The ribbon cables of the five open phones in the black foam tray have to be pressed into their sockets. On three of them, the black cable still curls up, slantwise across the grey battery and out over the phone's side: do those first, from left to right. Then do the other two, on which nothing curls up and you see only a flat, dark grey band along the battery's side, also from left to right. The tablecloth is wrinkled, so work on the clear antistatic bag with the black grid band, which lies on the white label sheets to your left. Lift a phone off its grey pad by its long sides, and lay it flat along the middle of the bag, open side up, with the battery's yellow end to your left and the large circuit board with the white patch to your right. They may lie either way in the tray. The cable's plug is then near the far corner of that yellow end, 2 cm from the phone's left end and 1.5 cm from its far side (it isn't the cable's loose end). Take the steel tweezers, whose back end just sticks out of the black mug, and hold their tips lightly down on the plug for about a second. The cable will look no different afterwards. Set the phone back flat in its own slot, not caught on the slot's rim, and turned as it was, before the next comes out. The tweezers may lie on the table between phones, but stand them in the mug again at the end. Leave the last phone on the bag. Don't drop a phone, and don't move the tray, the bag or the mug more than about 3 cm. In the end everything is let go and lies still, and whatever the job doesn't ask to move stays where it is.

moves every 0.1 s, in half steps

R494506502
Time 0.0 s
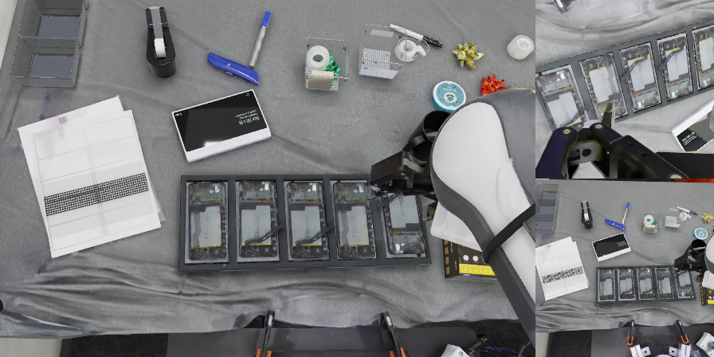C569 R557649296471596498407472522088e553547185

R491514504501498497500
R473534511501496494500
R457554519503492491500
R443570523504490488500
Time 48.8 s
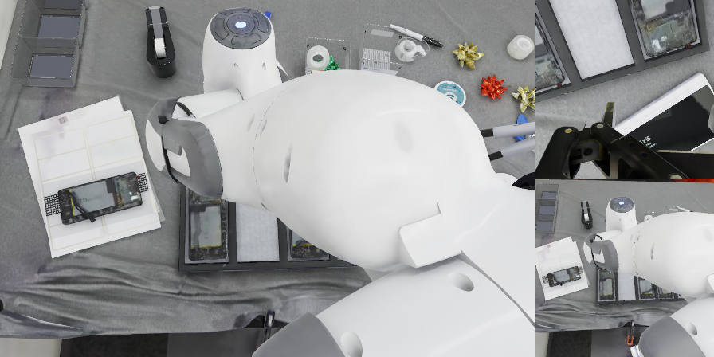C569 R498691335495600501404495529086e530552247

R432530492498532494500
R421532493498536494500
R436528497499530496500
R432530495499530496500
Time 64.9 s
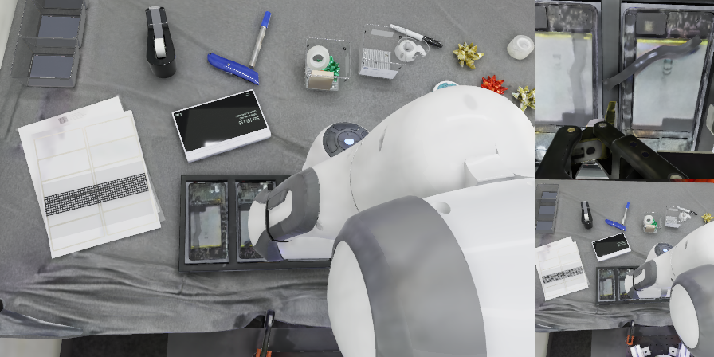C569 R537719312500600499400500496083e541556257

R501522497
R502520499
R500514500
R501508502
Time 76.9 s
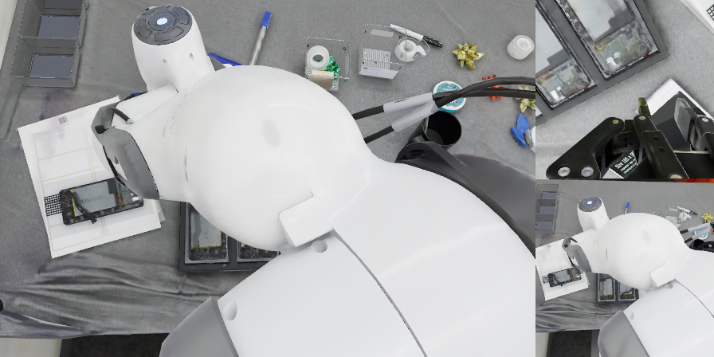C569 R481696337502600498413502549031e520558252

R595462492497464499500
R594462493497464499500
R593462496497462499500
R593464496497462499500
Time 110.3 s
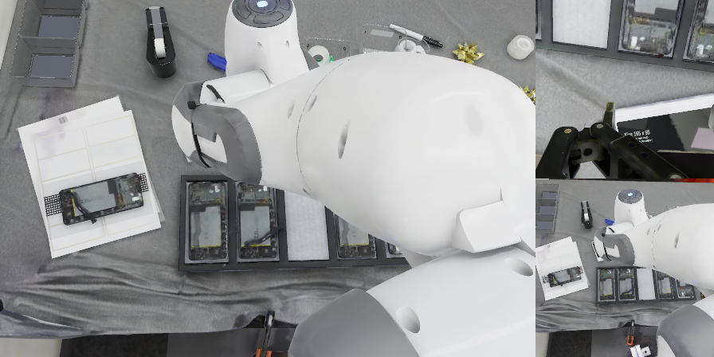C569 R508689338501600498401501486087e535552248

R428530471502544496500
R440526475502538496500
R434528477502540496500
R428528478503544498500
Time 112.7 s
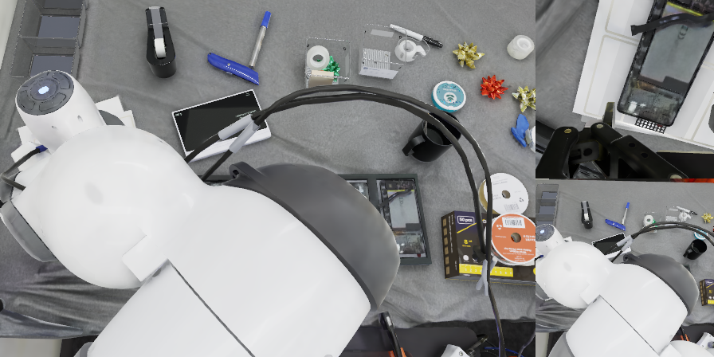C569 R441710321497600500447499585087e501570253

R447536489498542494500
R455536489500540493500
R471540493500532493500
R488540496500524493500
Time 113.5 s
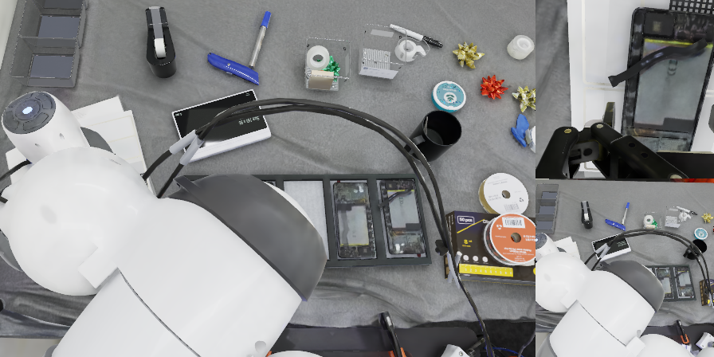C569 R434721319498600499466501594087e494579254

R499516503502510496500
R499516503502510496500
R499518503503510498500
R499512503503508498500
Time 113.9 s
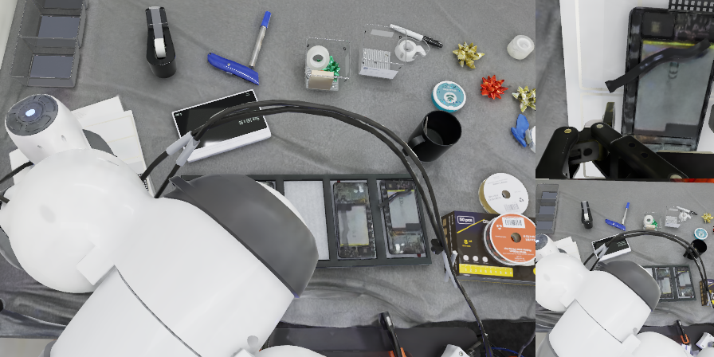C569 R434724320498600498468501595087e493581254

R501508502503508498500
R501502502503506498500
R498498501503506498500
R498496501503506498500
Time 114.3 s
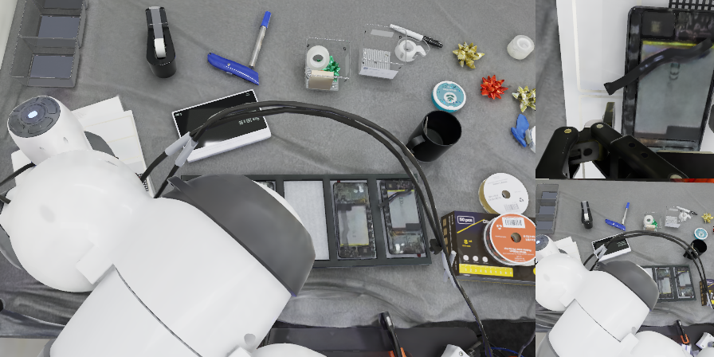C569 R434725320498600498469501595087e492582254

R498496501503504498500
R501498502
hold
hold
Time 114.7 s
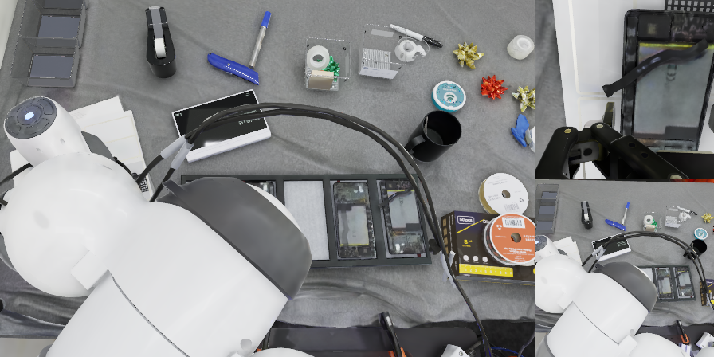C569 R433724320499600499471500596087e492582254

hold
hold
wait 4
R502502499
R502504499
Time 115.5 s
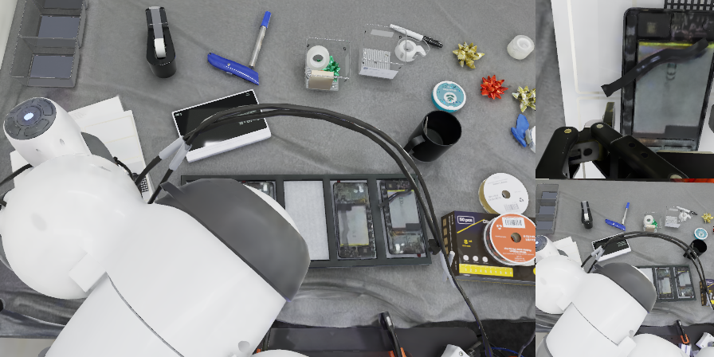C569 R434724320499600500471500596087e491582253

R502504499500500500460
R502502499500500500460
R501500497500500500460
R501500497500500500460
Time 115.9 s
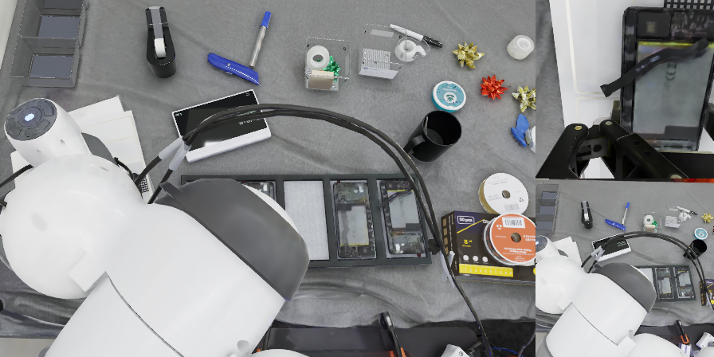C569 R434725320499600500471500596076e491582254

R501500497500500500460
R501500497500500500460
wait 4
R501486497
R501470497
R508430497500486500490
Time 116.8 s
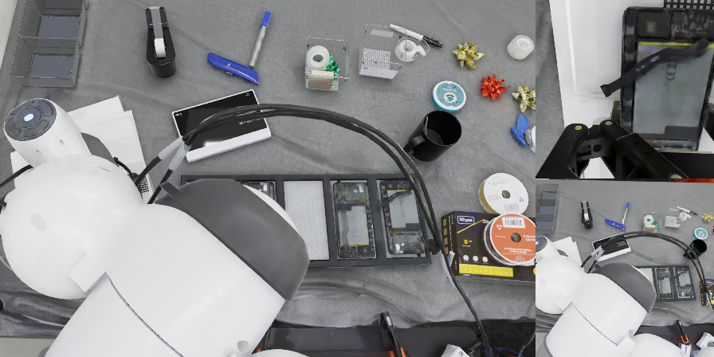C569 R434724320499600500471500596076e492581253

R517388496500472500490
R548392492499462498490
R581410484496460498490
R604438479493460497490
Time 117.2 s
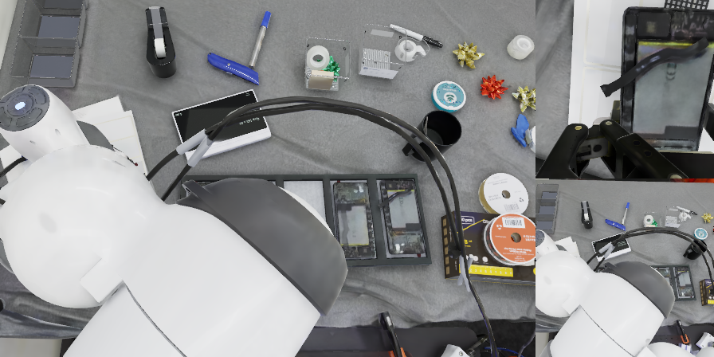C569 R437713321499600503456497590076e497574251

R617462477493462497490
R618474479494464499490
R612478481496464501490
R606480479497464502490
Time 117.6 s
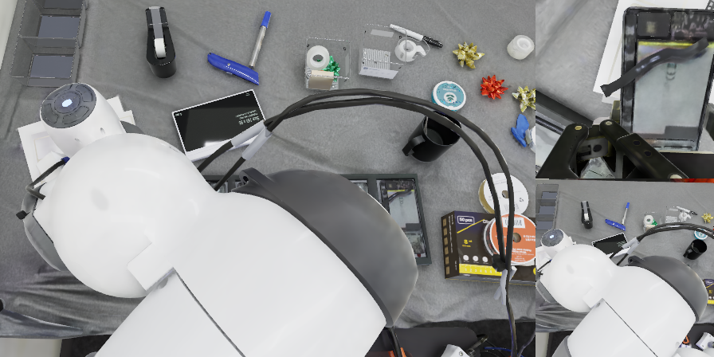C569 R452712320501600501444500583076e503567251

R602478480498462504490
R600476481498464504490
R600476481498464504490
R602476483498464504490
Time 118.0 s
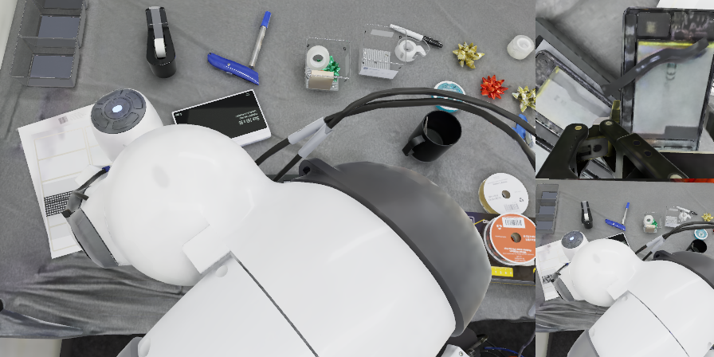C569 R469712318501600500430501571076e511562251

R600476484498464504490
R600476484499464503490
R601476486499462503490
R600478484499464503490
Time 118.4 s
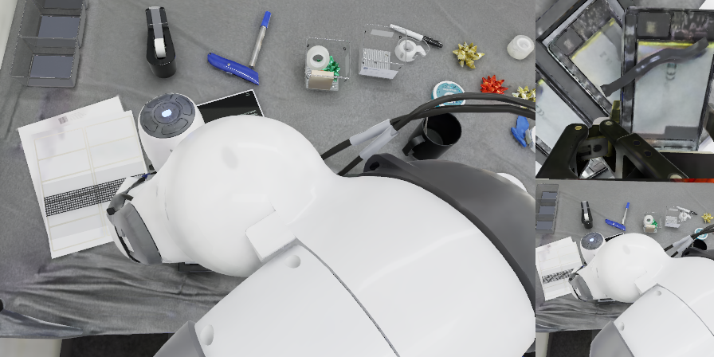C569 R483712316501600500419501559076e518558251

R600478484499464503490
R601478486499464503490
R599478487499464503490
R598480488499464503490
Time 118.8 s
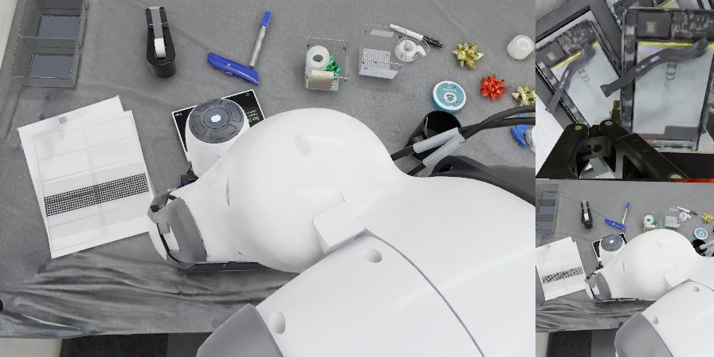C569 R496711315501600499412501547076e524556251

R598480488499464503490
R598480488499464503490
R599480489501464504490
R599480489502462503490
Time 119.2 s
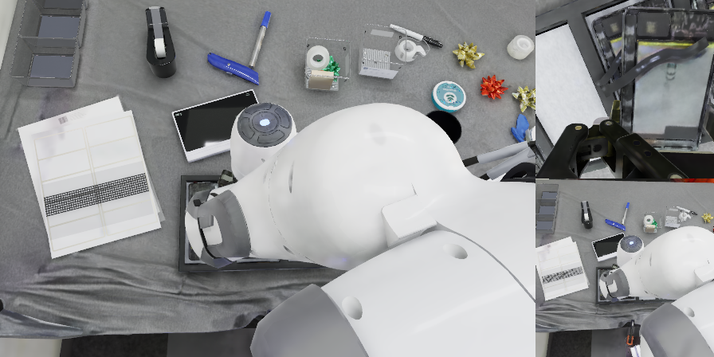C569 R513711313501600499405501530076e532553250

R599482489502464503490
R599484489501464502490
R594486490501464502490
R587486493501466502490
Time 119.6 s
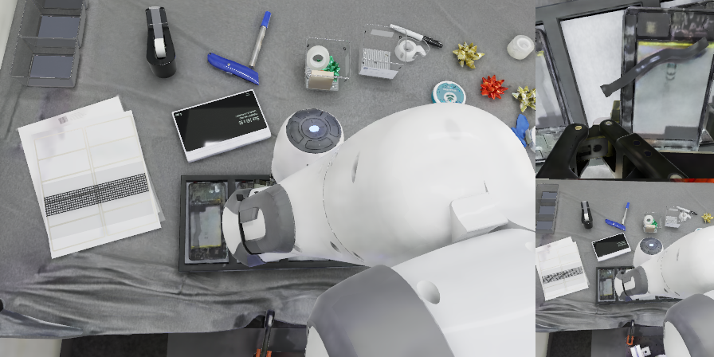C569 R527711312501600499401501514076e538552250

R568486493501472502490
R547500495501476502490
R531510499501478502490
R519518499501480502490
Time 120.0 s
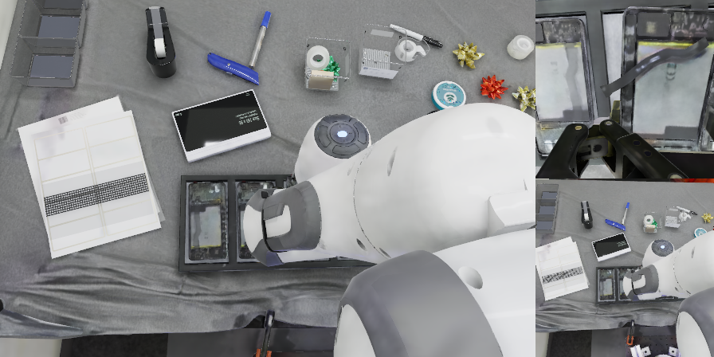C569 R534712311501600499400501504076e541552250

R517522503501482502490
R517524503501484502490
R515518504501488502490
R512516507501492502490
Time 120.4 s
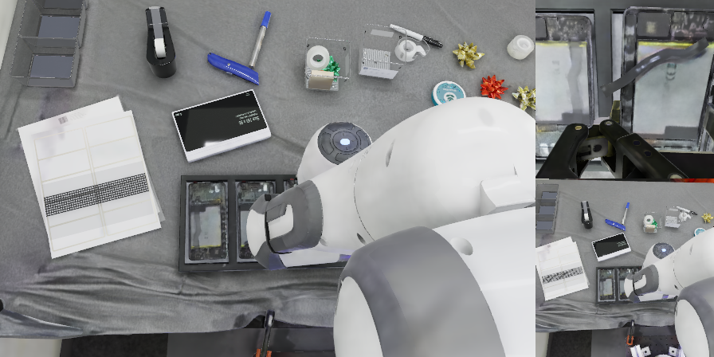C569 R535715310501600499400500498076e541553253

R510516508
R508516509
R507518510
R507514510
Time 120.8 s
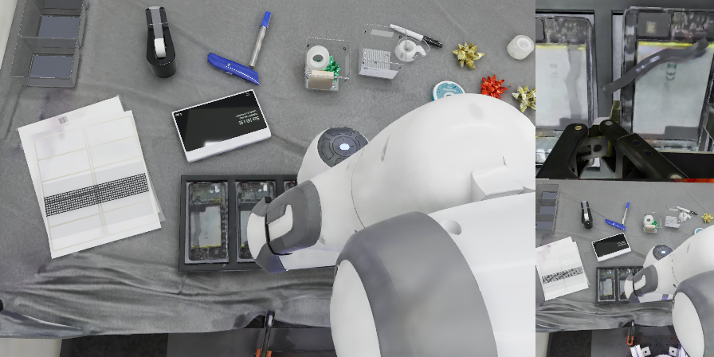C569 R536717309500600499400500497076e541555255

R508510512
R509506513
R507502514
R508500516
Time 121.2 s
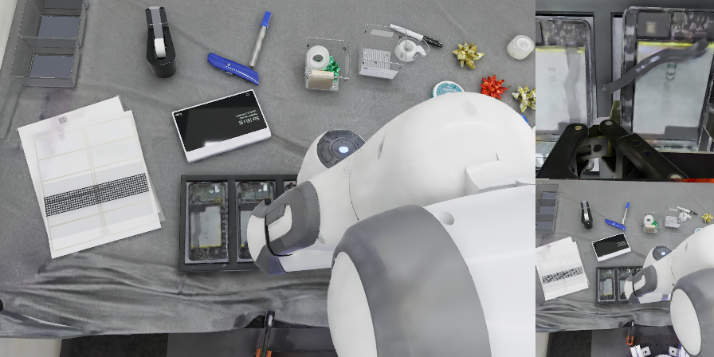C569 R536718309500600499400500497076e541555256

R508500516
R507500514
R504502509
hold
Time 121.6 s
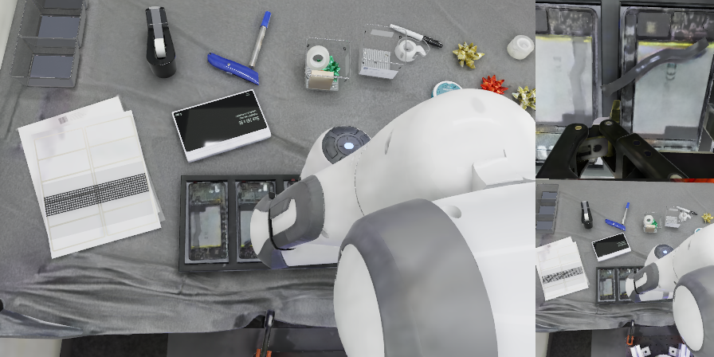C569 R537718311500600500400500496076e542556257

hold
hold
hold
hold
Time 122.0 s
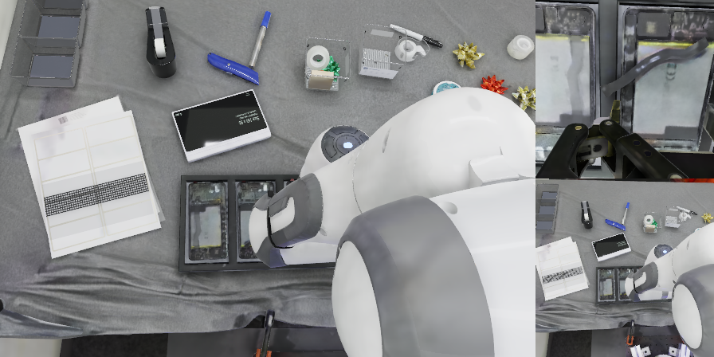C569 R536719311500600500400500496076e542556257

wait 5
R500502500
R500508500
R500514500
R498520501
R499522503
R498518504
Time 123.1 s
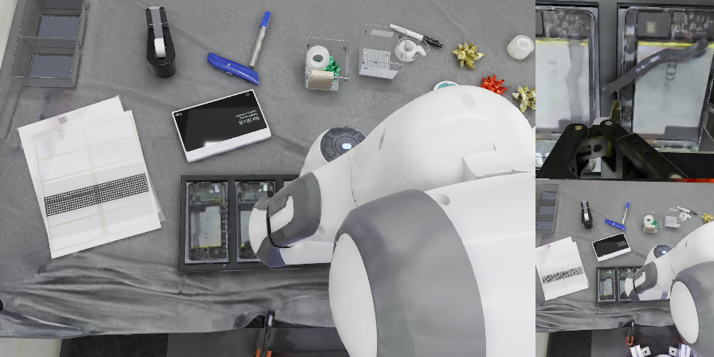C569 R537720311500600499400500496076e542557258

R499512506
R497508507
R497504507
R497504507
R499504506
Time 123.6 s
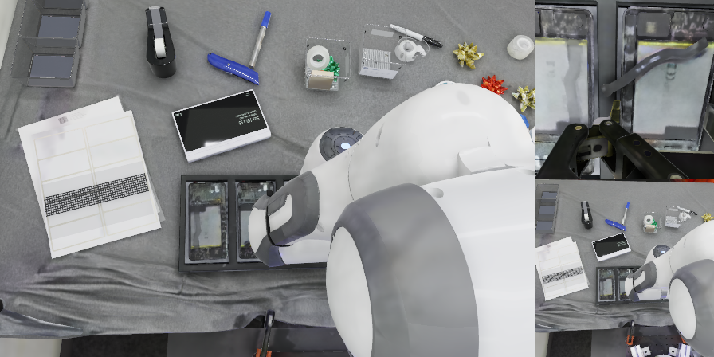C569 R537721311500600498400500496076e542558259

R499504506
R499504503
hold
hold
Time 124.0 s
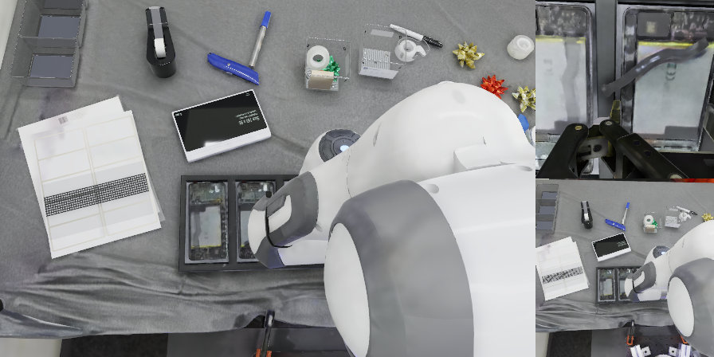C569 R536722311500600499400500496076e542558260

hold
hold
hold
R500498500498500501514
R500498500498500501508
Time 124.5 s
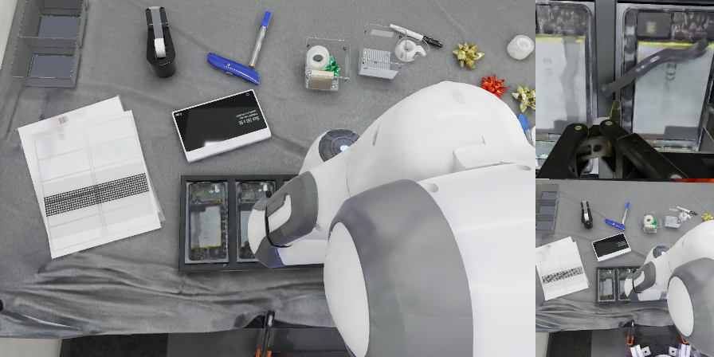C569 R536722311500600500400500496076e542558260

R502498499498500501508
hold
R502484496
R499470496
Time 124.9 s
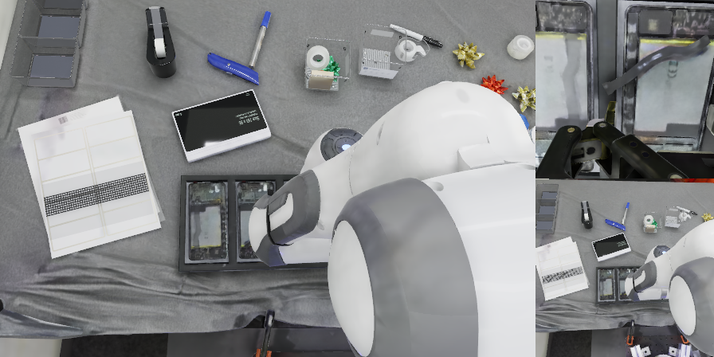C569 R536721312499600500400499496083e542558260

R514450496
R531432492
R560440489
R585456484
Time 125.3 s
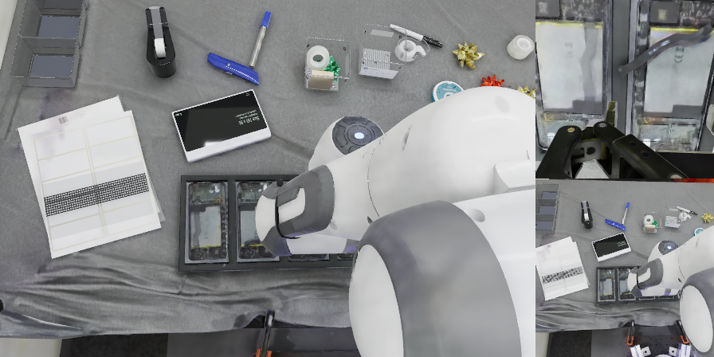C569 R539716314499600500400499496083e544555256

R599474479
R603486477
R598492478
R594492478
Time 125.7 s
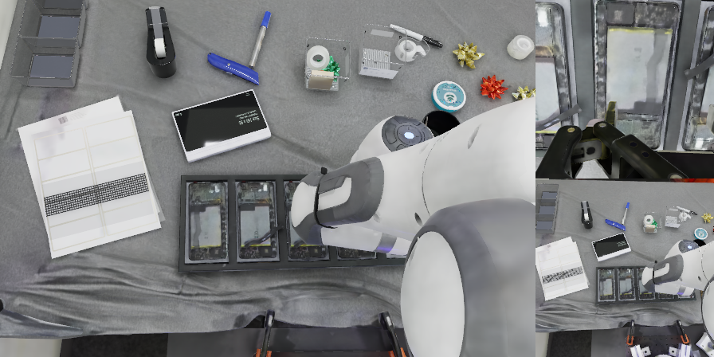C569 R556714314499600501400499496083e551553253

R592492482
R593492484
R592492489
R593494491
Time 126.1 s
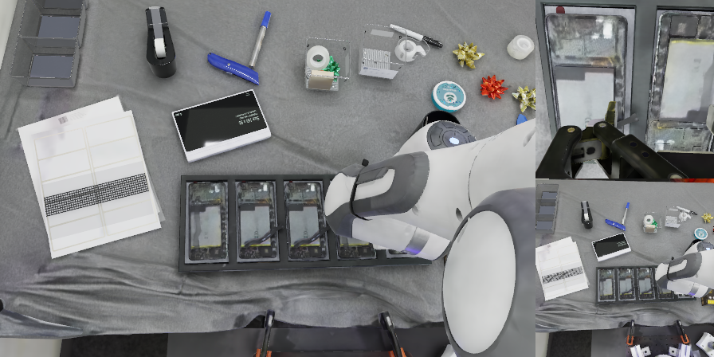C569 R571713312500600501400500496083e556553252

R589498493
R580500494
R563504497
R544518497
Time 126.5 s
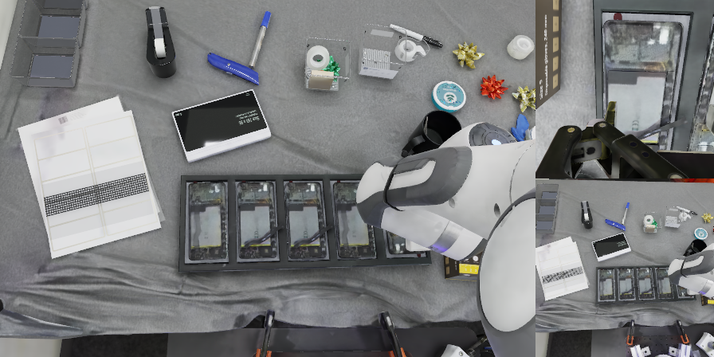C569 R583713312500600501400500496083e561554252

R527530497
R518536498
R512536499
R509528503
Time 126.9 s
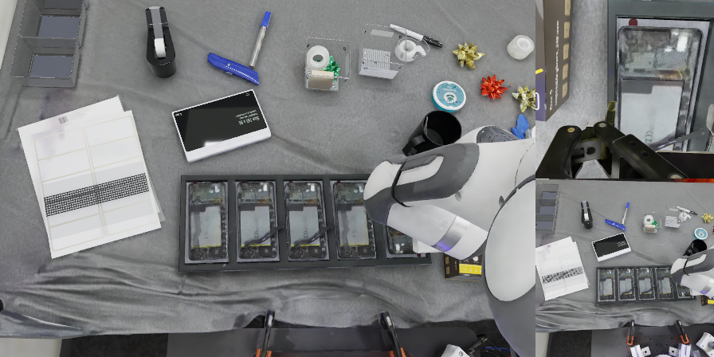C569 R586716311499600499400499496083e563556255

R506524506
R503524505
R502524506
R501526504
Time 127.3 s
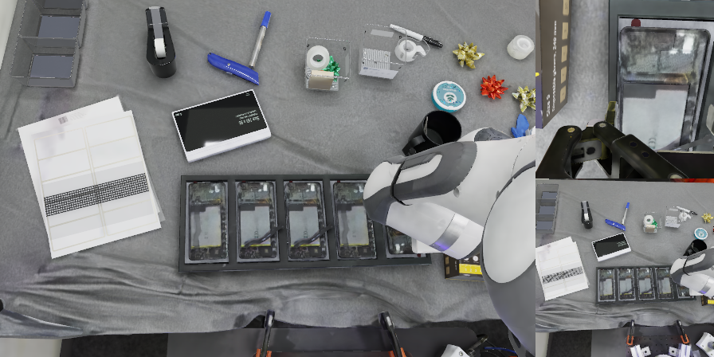C569 R586719311499600498400499496083e564557257

R503522505
R503516505
R503512505
R503508505
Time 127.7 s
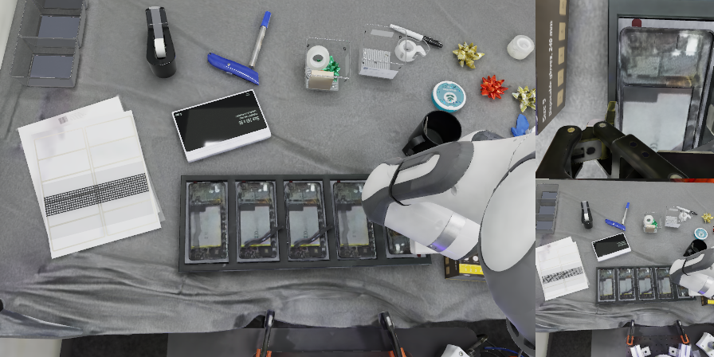C569 R587721311499600498400499496083e565559259

R502506506
R502504503
hold
hold
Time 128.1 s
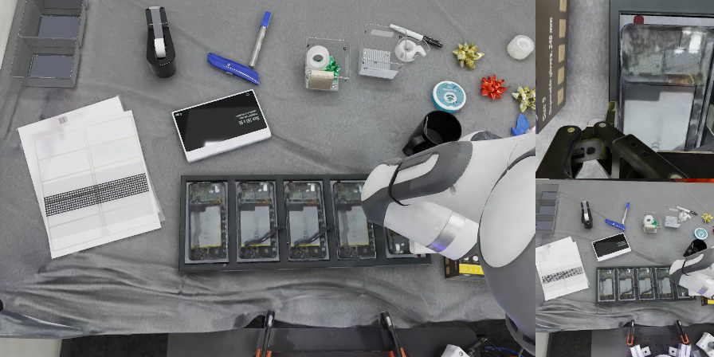C569 R587721311499600499400499496083e565559259

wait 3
R500502500
hold
R500502500500500500460
R500502500500500500460
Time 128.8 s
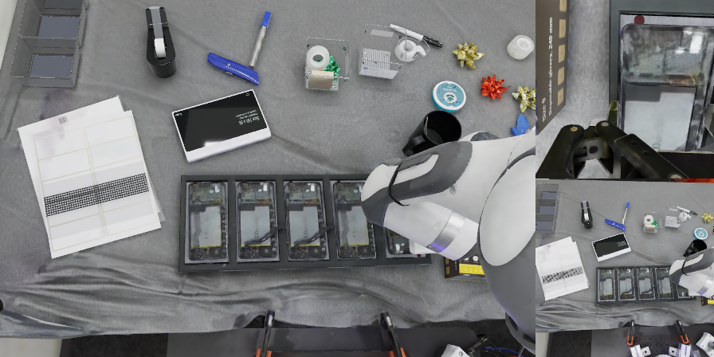C569 R587722311499600499400499496078e565560259

R500502500500500500460
R498502501500500500460
R498502501500500500460
R498502501500500500460
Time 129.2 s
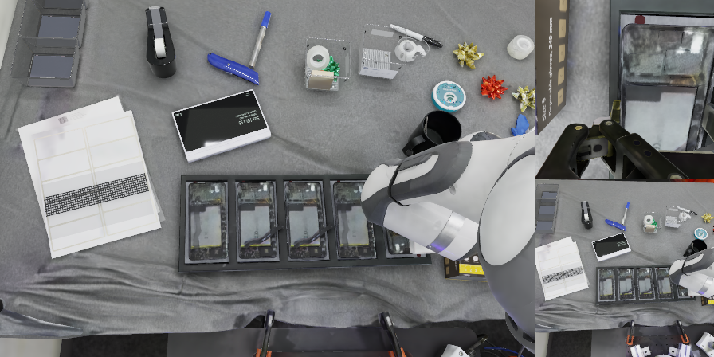C569 R587722311499600499400499496076e565560260

R500502500
R500502500
R500502500
R500502500
R498500501
R498500501
R500476500500498500490
R500454500500496500490
R488428501500486500490
R477406498500476500490
R446412495497470499490
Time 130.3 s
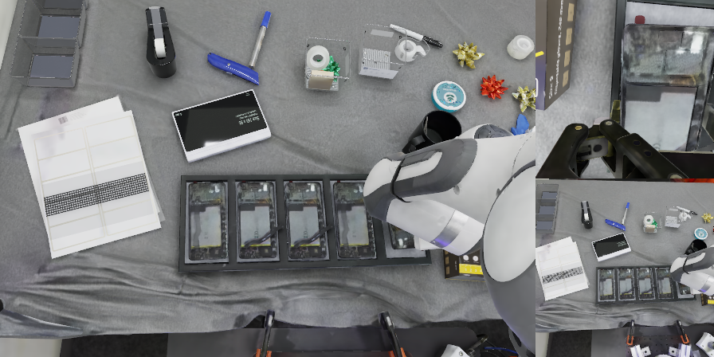C569 R586717314499600501401499489076e564557256

R419428487497466499490
R400448480497466499490
R392466476494466499490
R397474475494466499490
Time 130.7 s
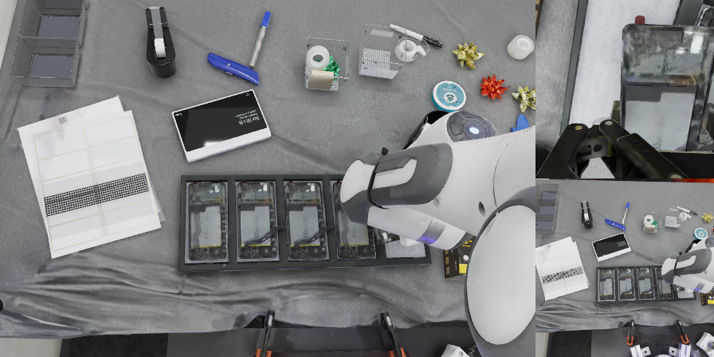C569 R574712315499600501403499475076e559553252

R402476479496468498490
R406476481496470498490
R407476483498470497490
R408476485498472497490
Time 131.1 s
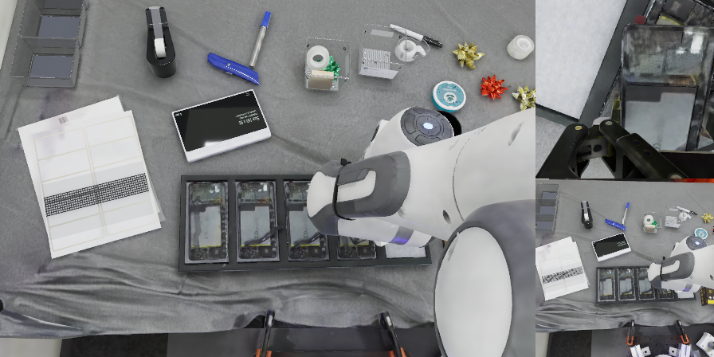C569 R557712316498600500410499457076e554553252

R408476485498472497490
R406476486498474497490
R409476486498474497490
R409476486499474496490
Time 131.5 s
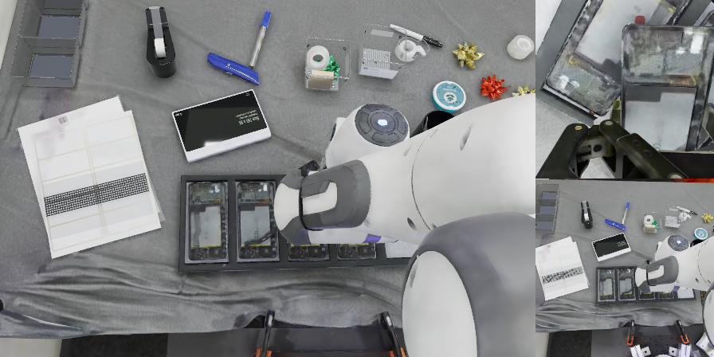C569 R542712316498600500418498443076e549553252

R410478488498474494490
R412478491498474494490
R412478494498474494490
R412480498498474494490
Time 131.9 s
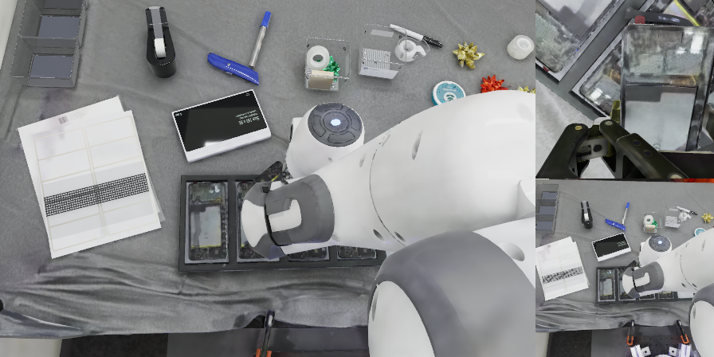C569 R527711316498600501427499431076e545553252

R414484497497474495490
R415486499497474495490
R415490499496474493490
R416492501496472493490
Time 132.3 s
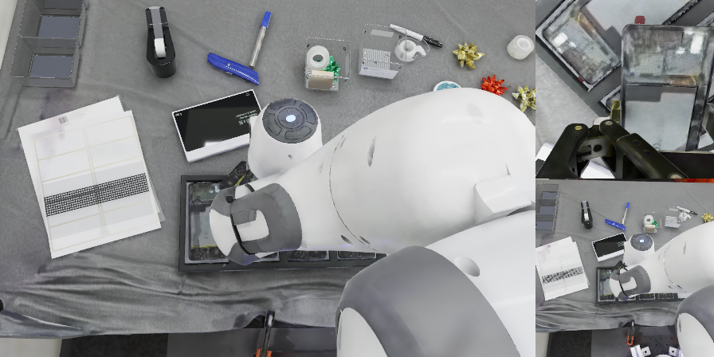C569 R514710316497600501437499422076e541553252

R415494502496472493490
R413494503497472492490
R416494503497472492490
R416494503497472492490
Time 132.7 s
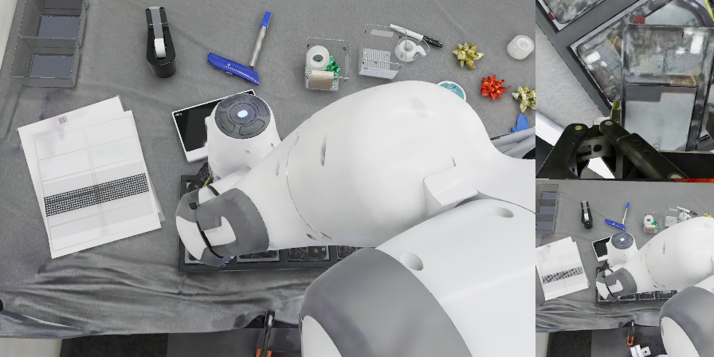C569 R497710316497600500451499413076e536555255

R416494503497472492490
R418494507499472491490
R418494507499472491490
R418494507499470491490
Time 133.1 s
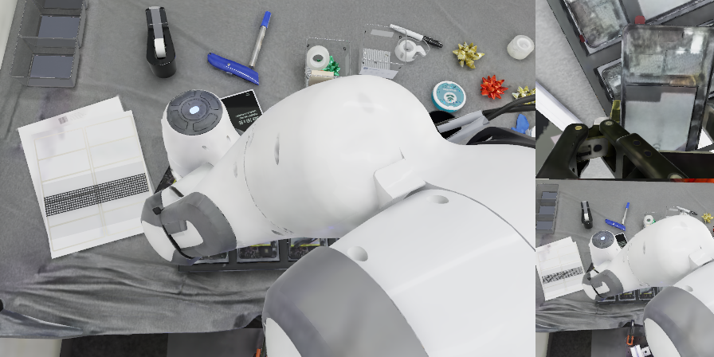C569 R484710317497600500462499407076e532557257

R419494508499470491490
R419494508499468491490
R418494511499468491490
R420494513501468490490
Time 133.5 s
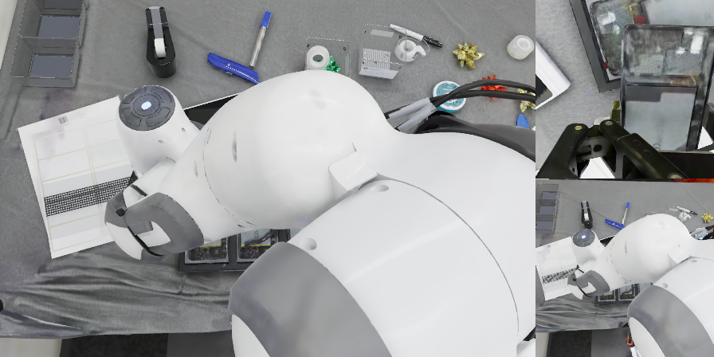C569 R467710317496600499478499402076e527561260

R418494514501468490490
R418494514501468490490
R418494514501468490490
R418496514501468490490
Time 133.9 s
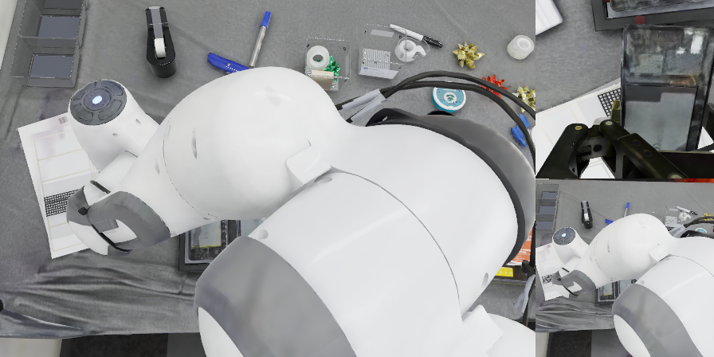C569 R453709318496600499493499400076e522566263

R416496515502468489490
R417496517502468489490
R417504517502464489490
R420512517503464491490
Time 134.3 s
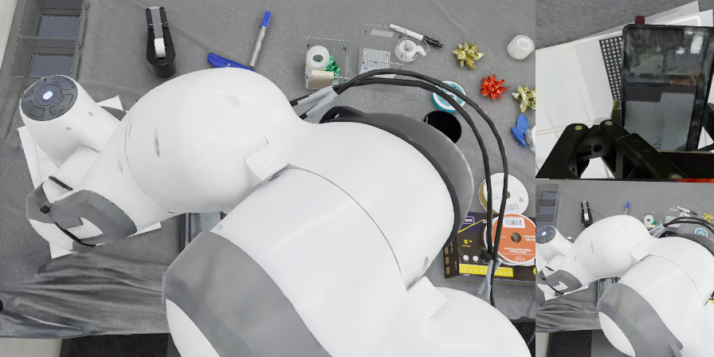C569 R439710318496600498509499400076e516571266

R427516517503464491490
R452514518503474491490
R475524517503478491490
R496528515505482489490
